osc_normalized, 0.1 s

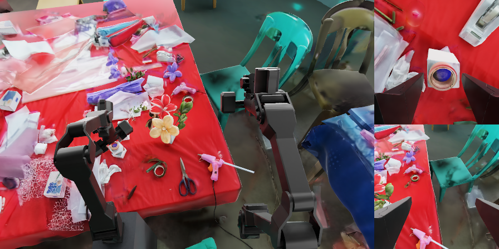R 350 -224 405, 77 2 -63, 2 -100 -1, 86. L 358 289 108, 14 11 -98, 66 -75 1, 50. Camera -134 -24 975, 56 -1 -83, -3 -100 -1

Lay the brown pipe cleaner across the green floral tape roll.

[-0.045, 0.088, -0.075, -0.051, 0.033, 0.113, -0.88, -0.017, -0.023, 0.103, 0.005, -0.029, -0.036, -0.15]
